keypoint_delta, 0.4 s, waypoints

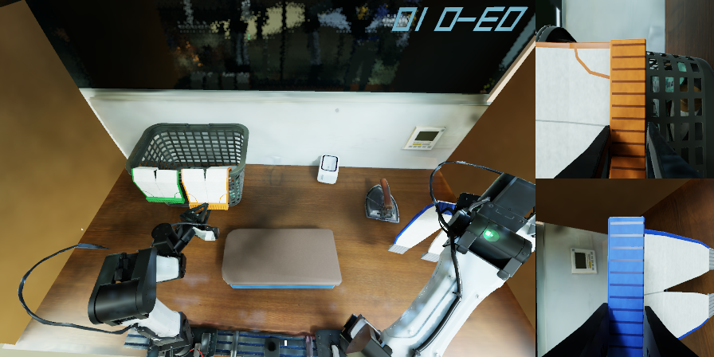R 462 464 278, 60 59 54, -19 76 -63, 27. L -234 695 451, 46 5 89, 0 100 -6, 26. Camera 862, -1 76 65, 100 2 0

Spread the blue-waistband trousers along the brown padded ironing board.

R502501501493523482503481516 L499502511501470501501523498
